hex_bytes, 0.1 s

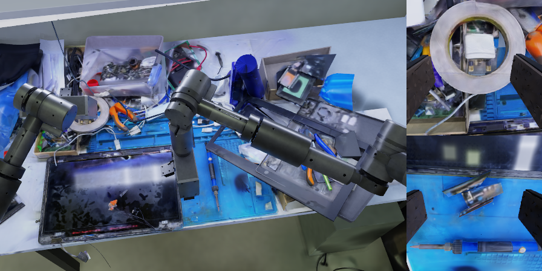R -42 870 378, 0 100 0, -18 0 98, 76. L -329 829 547, -2 89 46, 100 0 4, 65. Camera 912, 0 86 50, 100 0 0

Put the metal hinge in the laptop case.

80681580F7F28037F809E80080080080080080028B
